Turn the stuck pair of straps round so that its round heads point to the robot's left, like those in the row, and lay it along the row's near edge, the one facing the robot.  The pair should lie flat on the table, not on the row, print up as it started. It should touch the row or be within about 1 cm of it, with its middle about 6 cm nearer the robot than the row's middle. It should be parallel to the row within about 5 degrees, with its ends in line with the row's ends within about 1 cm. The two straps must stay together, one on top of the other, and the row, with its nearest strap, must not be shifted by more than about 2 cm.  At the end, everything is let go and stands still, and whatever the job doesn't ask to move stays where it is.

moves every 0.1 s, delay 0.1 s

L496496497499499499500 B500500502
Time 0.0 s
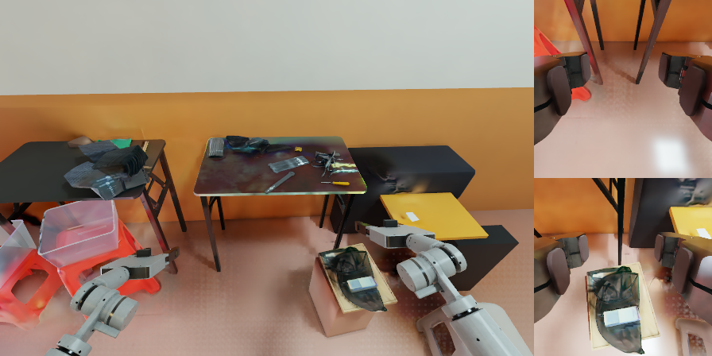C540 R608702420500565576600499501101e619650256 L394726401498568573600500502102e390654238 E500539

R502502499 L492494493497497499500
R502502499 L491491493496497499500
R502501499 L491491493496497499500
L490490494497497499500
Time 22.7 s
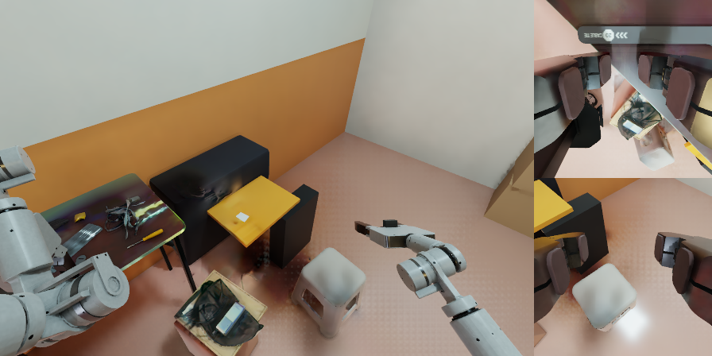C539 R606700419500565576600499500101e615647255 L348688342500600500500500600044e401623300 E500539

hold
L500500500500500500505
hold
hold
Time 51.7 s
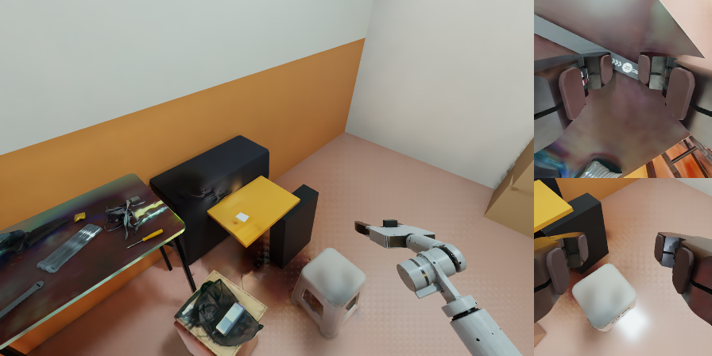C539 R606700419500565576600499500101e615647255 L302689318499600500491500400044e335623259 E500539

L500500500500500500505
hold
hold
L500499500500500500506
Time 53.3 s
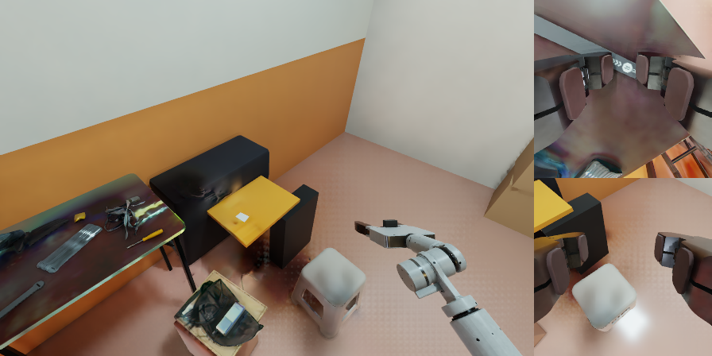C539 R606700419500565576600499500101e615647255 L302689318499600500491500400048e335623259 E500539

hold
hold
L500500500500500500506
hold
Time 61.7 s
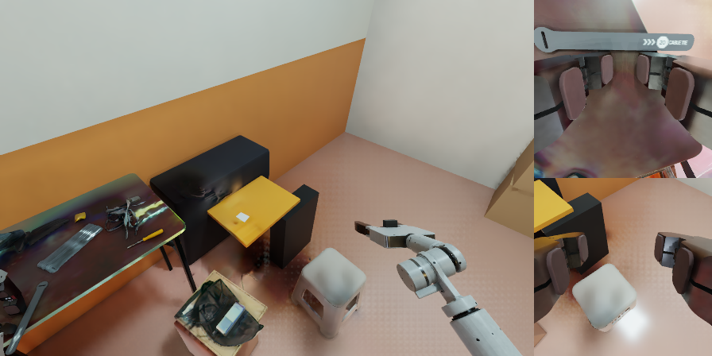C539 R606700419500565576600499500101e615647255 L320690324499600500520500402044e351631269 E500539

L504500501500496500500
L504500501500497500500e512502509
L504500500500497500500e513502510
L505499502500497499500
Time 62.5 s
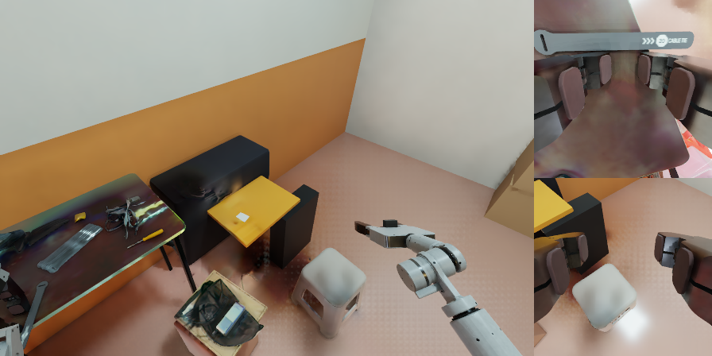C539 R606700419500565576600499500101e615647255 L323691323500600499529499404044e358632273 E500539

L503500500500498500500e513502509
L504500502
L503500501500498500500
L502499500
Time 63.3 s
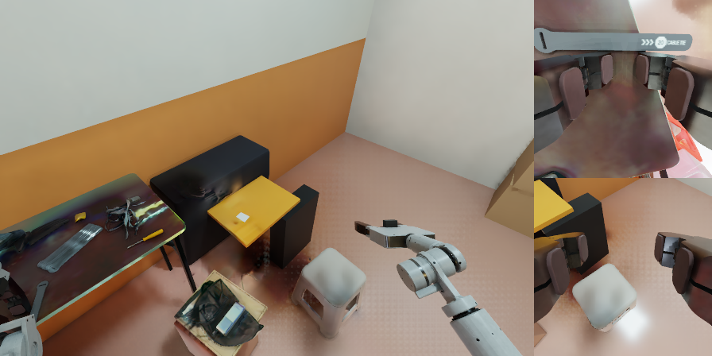C539 R606700419500565576600499500101e615647255 L324690324499600499535500406045e363633277 E500539

hold
hold
hold
hold
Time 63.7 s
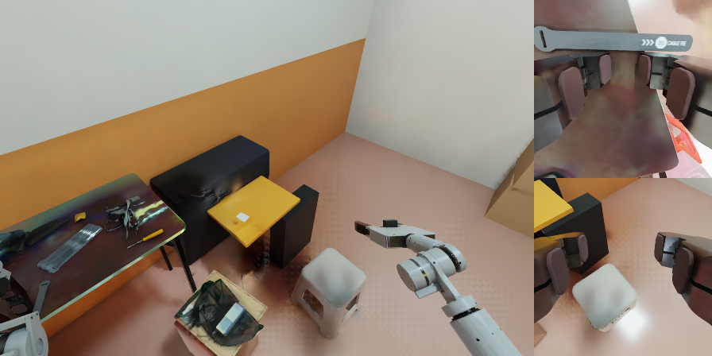C539 R606700419500565576600499500101e615647255 L325690324500600500536500407045e365633277 E500539

hold
hold
hold
hold
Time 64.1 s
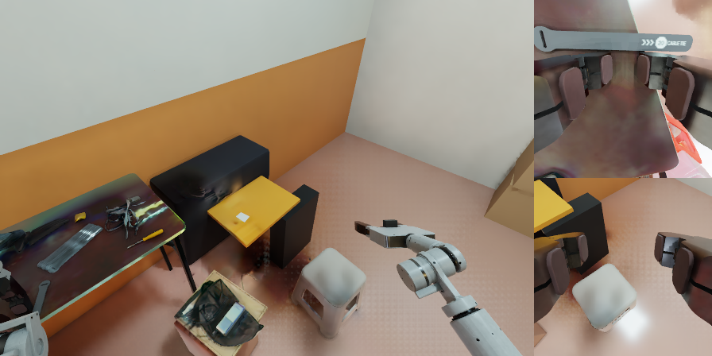C539 R606700419500565576600499500101e615647255 L325690324500600500536500407044e365633277 E500539

hold
hold
hold
L500499500500500500505
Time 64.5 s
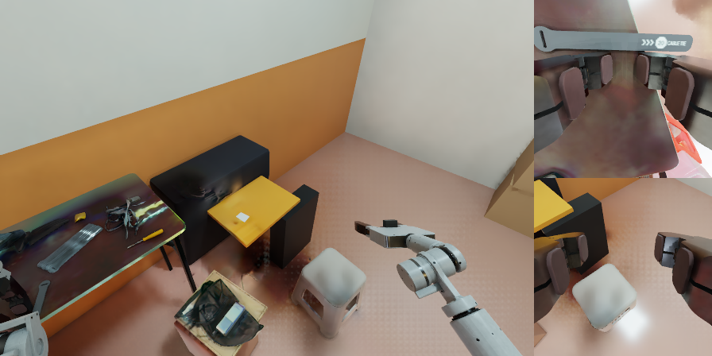C539 R606700419500565576600499500101e615647255 L325690324500600500536500407046e365633277 E500539

hold
hold
hold
hold
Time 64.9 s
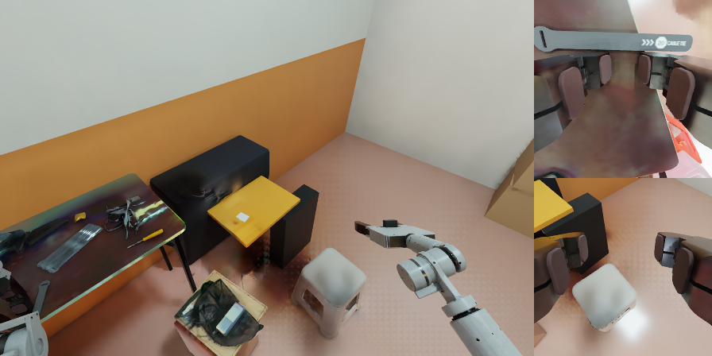C539 R606700419500565576600499500101e615647255 L325690324500600500536500407045e365633277 E500539

hold
L500500500500500500505
hold
hold
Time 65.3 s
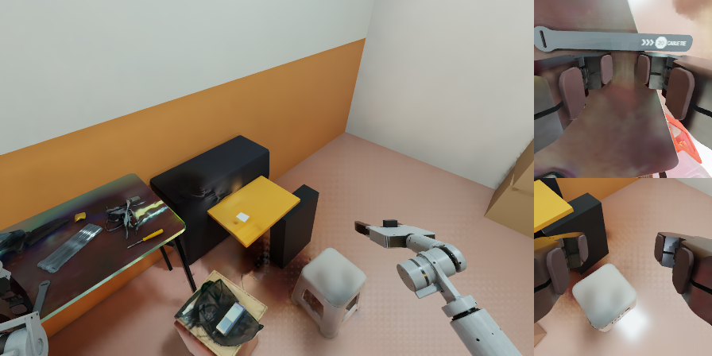C539 R606700419500565576600499500101e615647255 L325690324500600500536500407043e365633277 E500539

L500500500500500500505
hold
hold
L500500500500500500505
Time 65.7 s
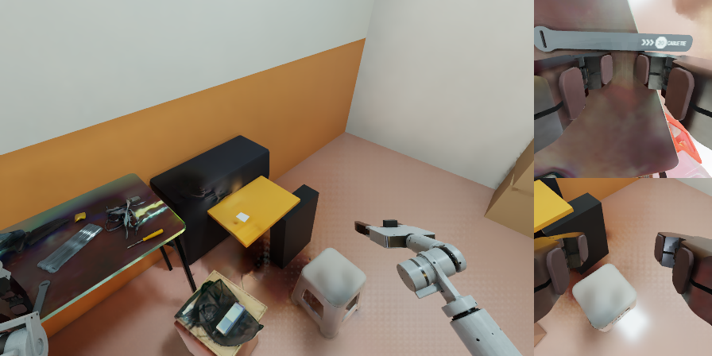C539 R606700419500565576600499500101e615647255 L325690324500600500536500407046e365633277 E500539

hold
hold
L500500500500500500505
hold
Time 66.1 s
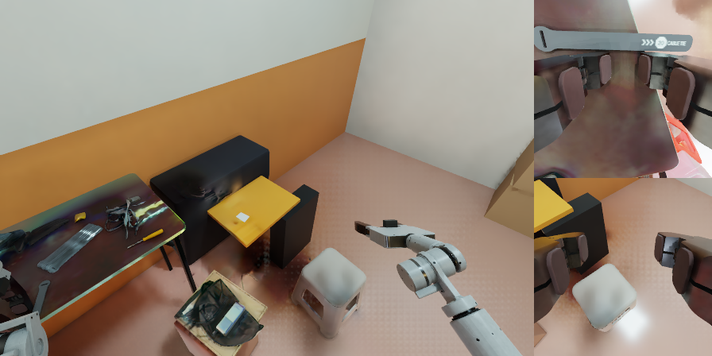C539 R606700419500565576600499500101e615647255 L325690324500600500536500407045e365633277 E500539

hold
hold
hold
hold
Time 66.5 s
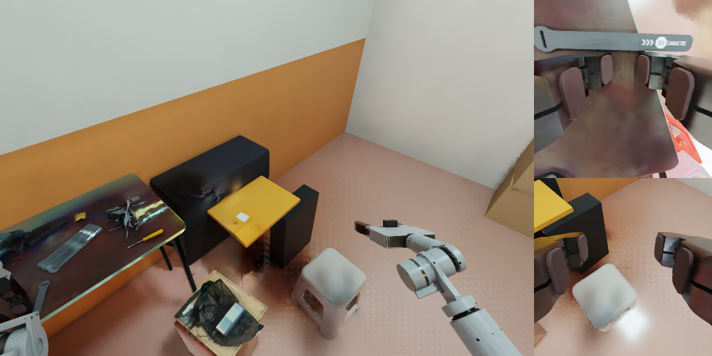C539 R606700419500565576600499500101e615647255 L325690324500600500536500407044e365633277 E500539

hold
hold
hold
hold
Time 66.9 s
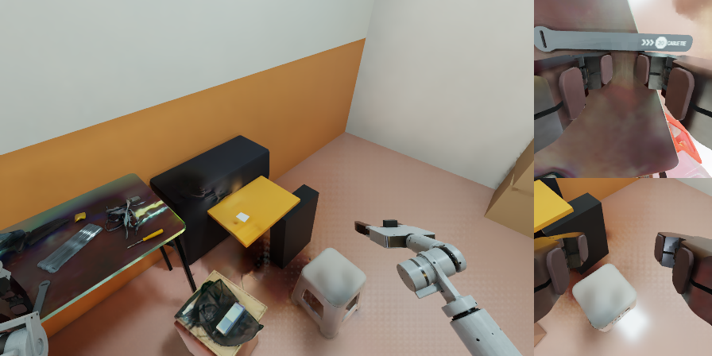C539 R606700419500565576600499500101e615647255 L325690324500600500536500407048e365633277 E500539

hold
hold
hold
hold
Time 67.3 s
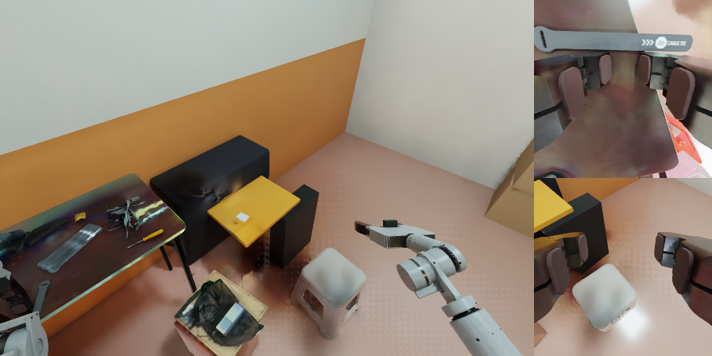C539 R606700419500565576600499500101e615647255 L325690324500600500536500407047e365633277 E500539

hold
hold
hold
hold
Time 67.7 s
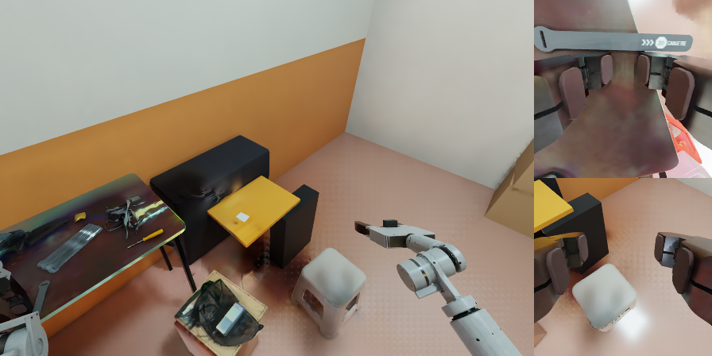C539 R606700419500565576600499500101e615647255 L325690324500600500536500407044e365633277 E500539

hold
hold
hold
hold
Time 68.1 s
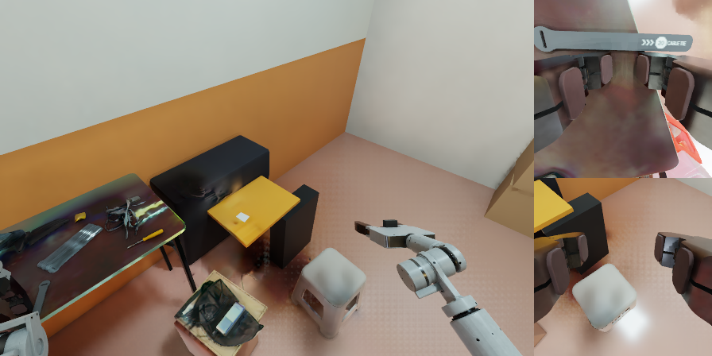C539 R606700419500565576600499500101e615647255 L325690324500600500536500407048e365633277 E500539

hold
hold
hold
hold
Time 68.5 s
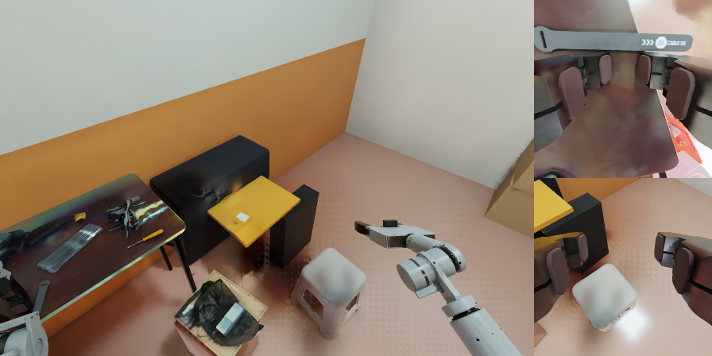C539 R606700419500565576600499500101e615647255 L325690324500600500536500407045e365633277 E500539

hold
hold
hold
hold
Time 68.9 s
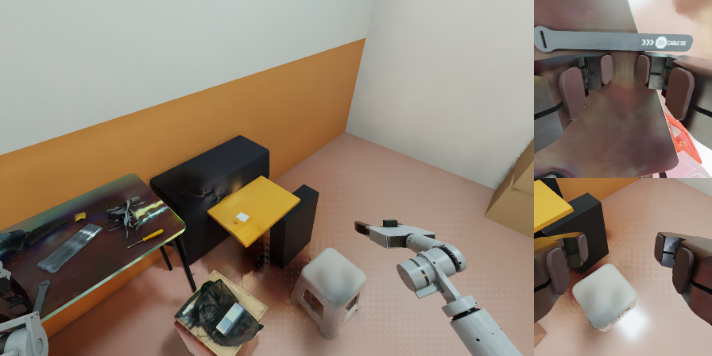C539 R606700419500565576600499500101e615647255 L325690324500600500536500407044e365633277 E500539

hold
hold
hold
hold
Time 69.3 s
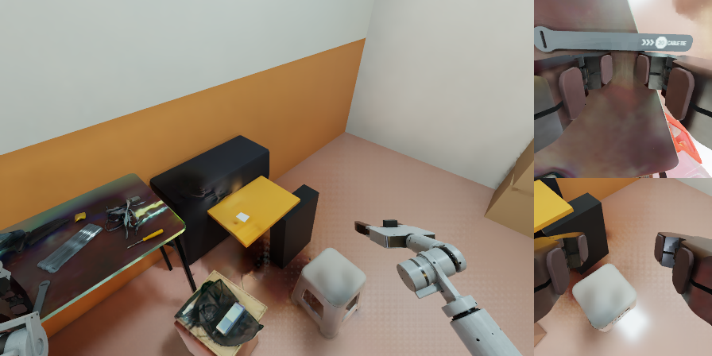C539 R606700419500565576600499500101e615647255 L325690324500600500536500407048e365633277 E500539

hold
hold
hold
hold
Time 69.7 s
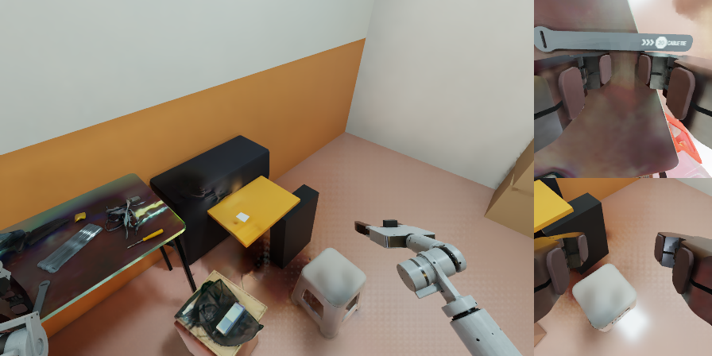C539 R606700419500565576600499500101e615647255 L325690324500600500536500407047e365633277 E500539

hold
L500499500500500500505
hold
hold
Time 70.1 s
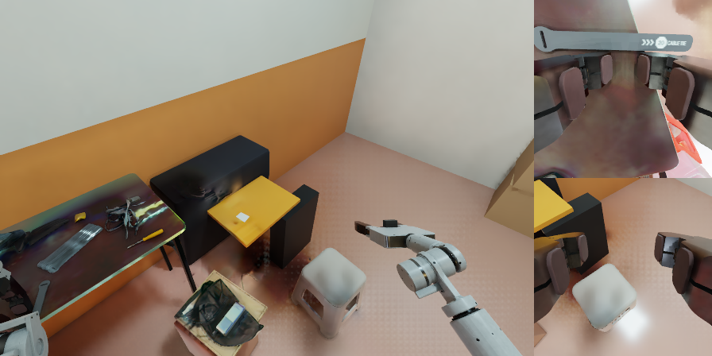C539 R606700419500565576600499500101e615647255 L325690324500600500536500407044e365633277 E500539

L500500499500500500505
hold
hold
L500500500500500500505
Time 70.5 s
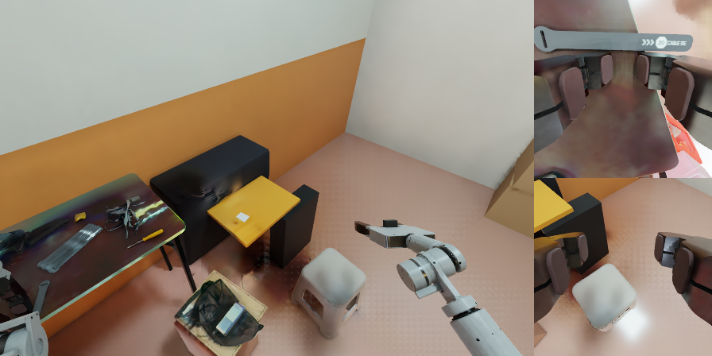C539 R606700419500565576600499500101e615647255 L325690324499600500536500407046e365633277 E500539

hold
hold
L500500500500500500505
hold
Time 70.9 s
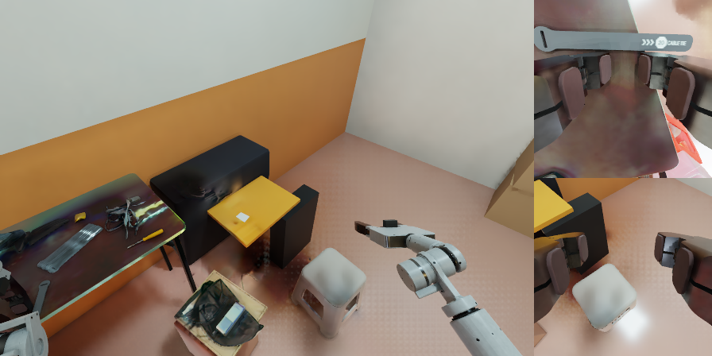C539 R606700419500565576600499500101e615647255 L325690324499600500536500407046e365633277 E500539

hold
hold
hold
hold
